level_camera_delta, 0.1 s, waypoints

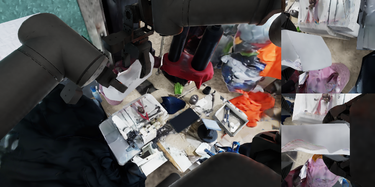R -26 422 385, -10 99 -10, -70 0 72, 85. L -84 437 333, 32 89 31, -69 0 72, 55. Camera 699, 0 83 55, 100 0 0

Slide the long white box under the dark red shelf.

R500501500501501499460 L499500500500500500462
